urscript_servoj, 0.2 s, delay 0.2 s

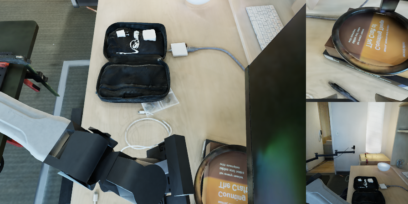R joints -28 165 148 -24 -22 -20, 620 -274 48, 79 1 -62, 3 -100 2, 72. Camera 567 -324 542, 4 46 -89, 100 -7 1
servoj([-0.4905, 2.8880, 2.5805, -0.4217, -0.3899, -0.3475])
rq_move(9)

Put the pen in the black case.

servoj([-0.4902, 2.9221, 2.5275, -0.3651, -0.3815, -0.3333])
rq_move(2)
